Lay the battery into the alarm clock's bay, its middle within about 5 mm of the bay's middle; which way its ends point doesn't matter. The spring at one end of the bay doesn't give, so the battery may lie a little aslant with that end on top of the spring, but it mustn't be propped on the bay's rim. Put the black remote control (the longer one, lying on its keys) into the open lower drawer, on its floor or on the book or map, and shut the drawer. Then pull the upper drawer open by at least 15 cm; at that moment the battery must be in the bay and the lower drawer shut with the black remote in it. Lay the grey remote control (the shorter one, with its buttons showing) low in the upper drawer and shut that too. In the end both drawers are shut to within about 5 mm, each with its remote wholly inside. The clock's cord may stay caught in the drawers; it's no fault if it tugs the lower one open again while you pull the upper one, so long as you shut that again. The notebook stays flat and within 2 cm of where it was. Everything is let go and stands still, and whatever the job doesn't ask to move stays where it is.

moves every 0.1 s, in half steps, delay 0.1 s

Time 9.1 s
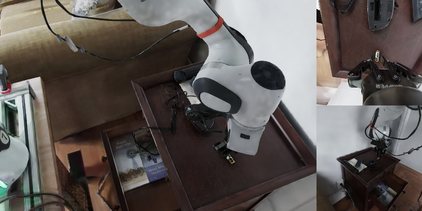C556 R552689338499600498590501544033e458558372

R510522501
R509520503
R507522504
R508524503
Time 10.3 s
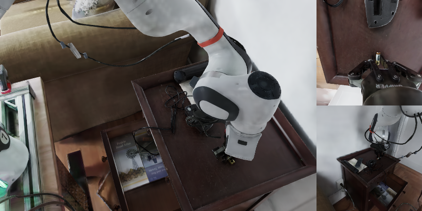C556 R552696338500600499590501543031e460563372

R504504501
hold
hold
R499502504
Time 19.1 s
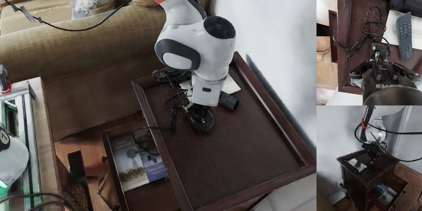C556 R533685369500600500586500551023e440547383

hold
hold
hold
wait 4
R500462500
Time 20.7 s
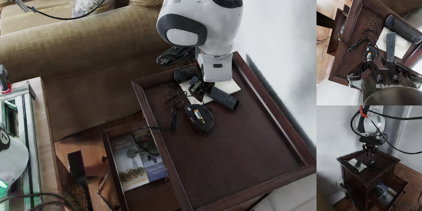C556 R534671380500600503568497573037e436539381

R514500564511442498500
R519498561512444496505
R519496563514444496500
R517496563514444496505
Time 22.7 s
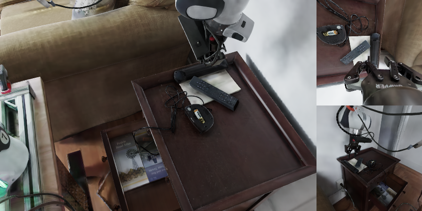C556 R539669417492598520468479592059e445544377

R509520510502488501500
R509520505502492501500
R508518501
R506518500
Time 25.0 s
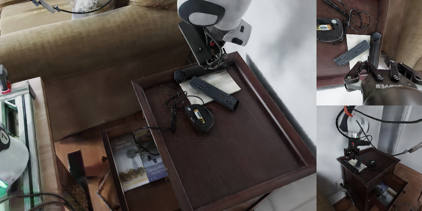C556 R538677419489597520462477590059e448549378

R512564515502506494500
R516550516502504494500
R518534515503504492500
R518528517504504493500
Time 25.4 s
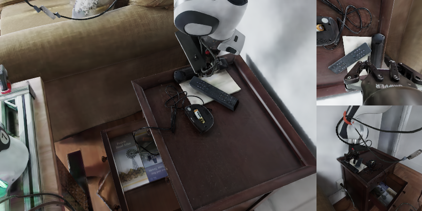C556 R537685419488598519463478590059e450554380

R518526517504504493500
R516526514504504495500
R516528514504504495500
R516530514504504495500
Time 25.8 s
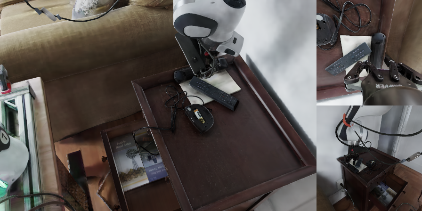C556 R537688420488598519463478590059e450556380

R516530514504504495500
R517524512504504493500
R518518510503504492500
R516514510503504492500
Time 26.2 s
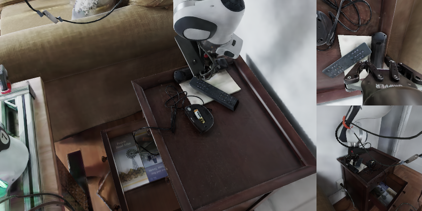C556 R537690421488597519464478590059e451558380

R516510510504504495500
R516510510504504495500
R514510509504504495500
R513510506502502494500
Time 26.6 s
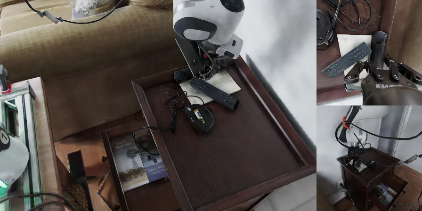C556 R537691421489597520464478591059e451558381

R507508504
R505504504
R501500503
hold
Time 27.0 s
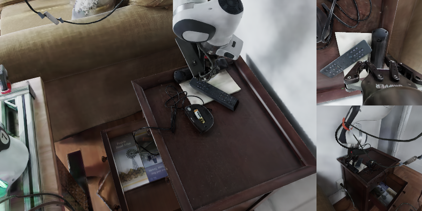C556 R539692422491597520464478591059e451560381

hold
hold
hold
R498500499500500500460
R498500499500500500460
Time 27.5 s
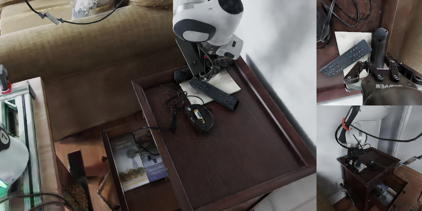C556 R539692422491597521464478591057e451560381

R497502497500500500460
R496504494499500502460
R495504496499500502460
R495504496499500502460
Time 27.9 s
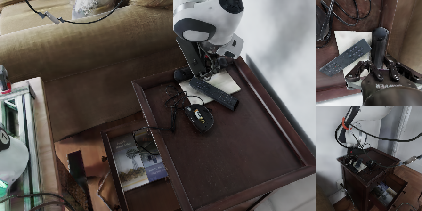C556 R539691422492597521464477591049e451559381

R495504496
R495504496
R495504496
R495504496
R492490506
R489478515
R487432514499502502490
R483386511
R468374489495518502490
R451374464492532504490
R443400455492532504490
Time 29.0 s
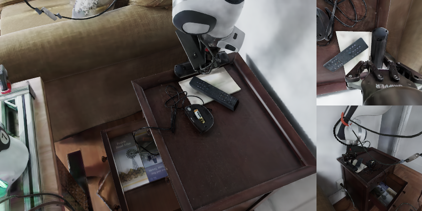C556 R539684423493598521467478592049e448555381

R431428441490536505490
R426450431488544504490
R443462443489536501490
R440464441489538501490
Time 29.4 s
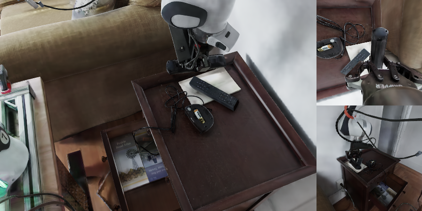C556 R531677415494598517484482597049e441545381

R438462439490544499490
R453460452492536497490
R447460450492540497490
R442458446492544499490
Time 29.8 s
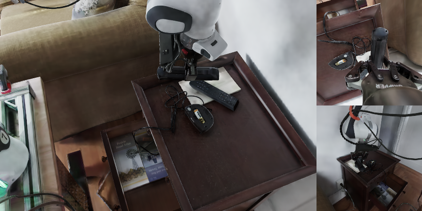C556 R524678406496599512501488599049e435540381

R453460459494538498490
R448460455494540498490
R443462449494544498490
R455462459496536499490
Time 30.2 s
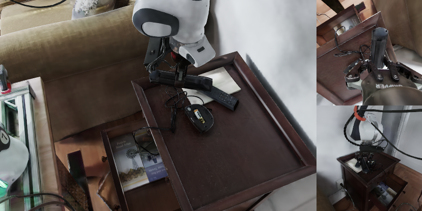C556 R517677398498600507520494598049e430536381

R448464455496540499490
R445466450497544497490
R455466459499538497490
R450470455501540498490
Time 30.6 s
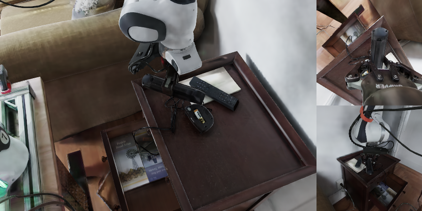C556 R510677389499600502538498593049e426532380

R447472452501544496490
R454472461503538497490
R449476457504540495490
R446478454506544496490
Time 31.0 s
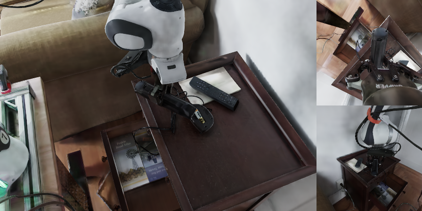C556 R503677379499600499554501584049e422529379

R452478460506540496490
R450482455508540496490
R448484453508544494490
R455484457508540494490
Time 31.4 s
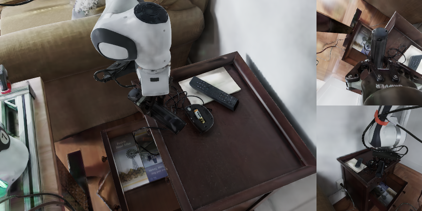C556 R496678370501600498568501573049e420527377

R452486454508540494490
R450490453511542493490
R455490459511540493490
R455502459511538493490
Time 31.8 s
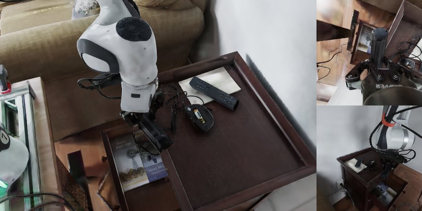C556 R489680359502600497581500558049e420525375

R459514459513536492490
R464520458513534492490
R476538466511526491490
R487554477510520491490
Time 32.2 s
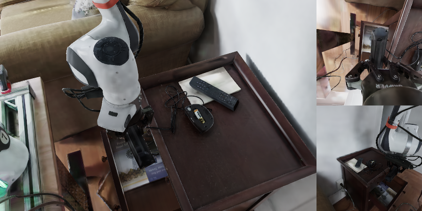C556 R480684351504600500591496541049e423525374

R496572482506514489490
R509560492503508491490
R516572501503502492490
R520582509503500492490
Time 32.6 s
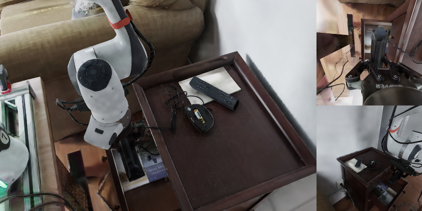C556 R476693346508600502594491534049e429532378

R521594512505500491490
R524602510503498491490
R527606509503498491490
R528582510503498491490
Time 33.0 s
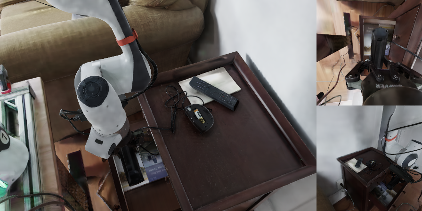C556 R475705346511599504594488533049e431545387

R530572510503498491490
R533566515503498491490
R533560520503498491490
R533558522503498491490
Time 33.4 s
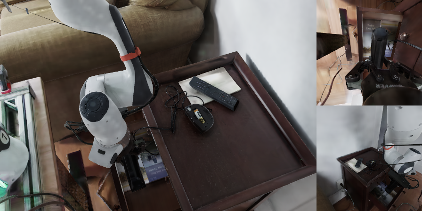C556 R476717346514599504593485532049e433558394

R531556521503498491490
R531556521505498491490
R531554521505496491490
R531552521504496493490
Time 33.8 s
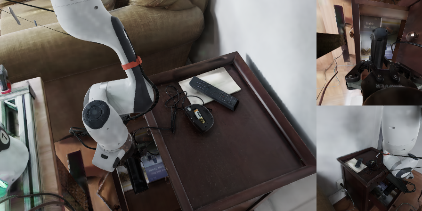C556 R478725346517598505593482532049e433568397

R531548521504498493490
R531544521504498493490
R530540523504498495490
R528538522504498495490
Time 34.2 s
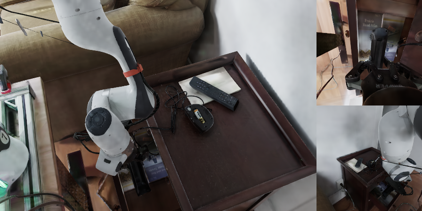C556 R480733347519598505592480533049e434576398

R526526522
R526522522
R525518521
R526518522
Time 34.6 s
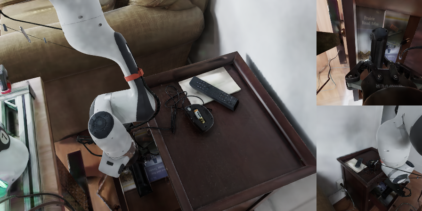C556 R481737347520598505592480534049e434581399

R522512522
R523512520505502498490
R523512520505502498490
R525514521505502498490
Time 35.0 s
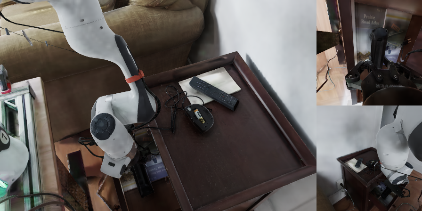C556 R482740347520598505592480535049e433584399

R523514520505504498490
R521508520505504498490
R519504519505504498490
R519500519507504498490
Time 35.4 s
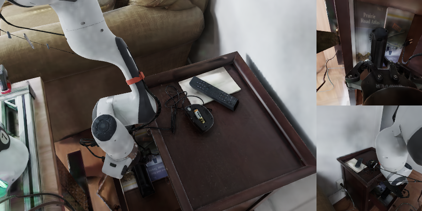C556 R483742347520598505591479535049e433586399

R519496519507504498490
R519496519507504498490e503496499
R519496519507504498490e503496499
R519496519505504498490
R516496514
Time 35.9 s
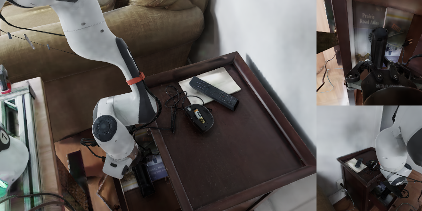C556 R483742348520598506591479534049e434587399

R510494508
R504494501
R499496497
R496496499
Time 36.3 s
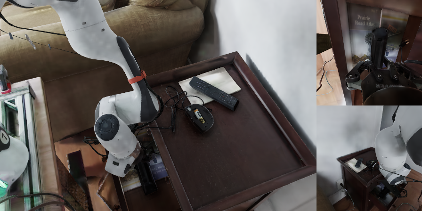C556 R485742350522597507592477533049e434587399

R496496499
R496496499
R496496499
R496496499
R496496499
R496496501
R497498501
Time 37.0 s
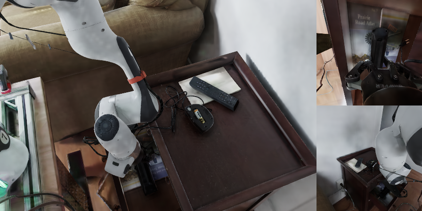C556 R485742349521597507592478533049e434586399

R499498504
R499498504
R499498504
R499498504
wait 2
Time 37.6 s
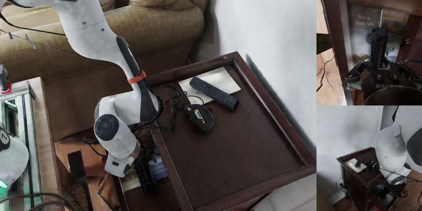C556 R485742350521597507592478533049e434586399

hold
R500500500499500502514
R500500500499500502509
R500500500499500502509
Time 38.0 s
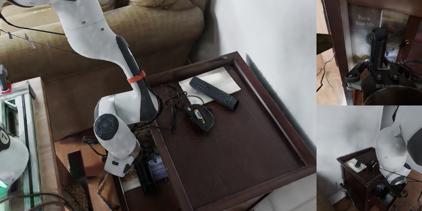C556 R485742350521597507592478533052e433586399

hold
hold
hold
R499502497
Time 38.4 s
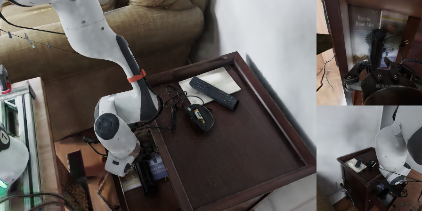C556 R485741350521598507592478533058e433586399

R499502497
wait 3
R491476490500498500500
R480448485499496502500
R465436467496484507482
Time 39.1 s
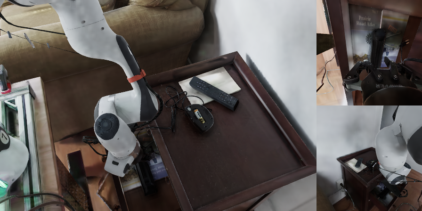C556 R484741349520598506592479533058e433585399

R455432457494472511482
R459444465497472509485
R454452461498466512479
R448456455497460514483
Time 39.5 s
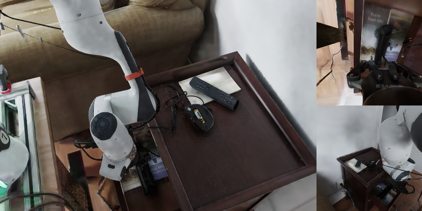C556 R479733342514599503590486542039e433579399

R457464464498464512483
R457464458496462511476
R454462455495458515485
R467468468498466512486
